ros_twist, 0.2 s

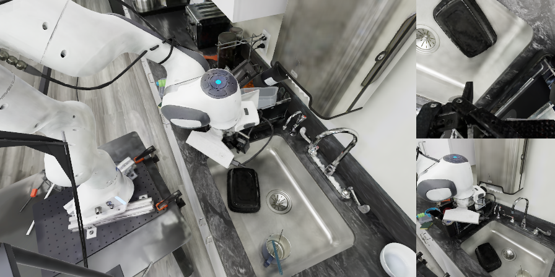R 406 -157 234, 25 14 -96, -38 93 4, 88. Camera 120 -489 841, 32 51 -80, 85 -53 0

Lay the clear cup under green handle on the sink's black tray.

twist: {linear: {x: 0.025, y: 0.147, z: 0.018}, angular: {x: -0.04, y: 0.10, z: -0.16}}
gripper: {position: 0.088}
